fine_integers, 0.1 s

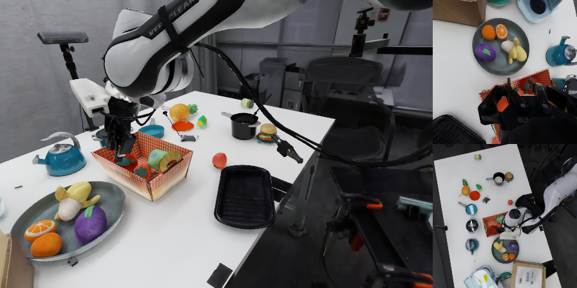R 824 -78 146, 36 7 -93, 70 -68 22, 51. Camera 487 398 459, 12 -86 -49, -99 -13 -2
82379,-7785,14649,27466,12188,5505,5129

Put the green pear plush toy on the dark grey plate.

80413,-10613,14779,28002,11673,3474,6842
